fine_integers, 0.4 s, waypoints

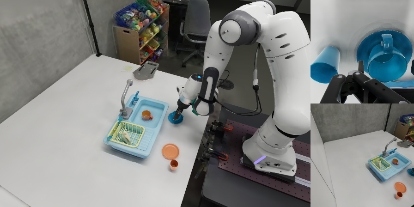R 446 -152 43, 23 0 -97, 1 100 0, 76. Camera 295 543 907, 27 -62 -74, -92 -40 0
44637,-15215,4336,218,29045,2,7631

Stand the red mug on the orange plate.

45934,-14474,13152,363,29181,1,7631
